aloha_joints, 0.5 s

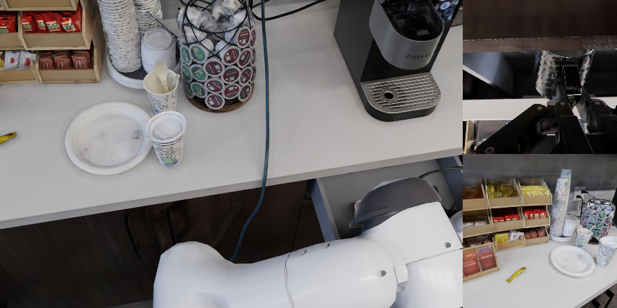R joints -94 53 20 -99 68 135 -141, 300 -601 -23, 83 0 -56, 0 100 1, 15. Camera -212 -27 1107, 55 -8 -83, -14 -99 0
[-1.647, 0.925, 0.344, -1.735, 1.187, 2.358, -2.454, 0.17]

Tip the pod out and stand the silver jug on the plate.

[-1.322, 0.630, 0.132, -1.896, 0.845, 2.531, -1.980, 0.00]
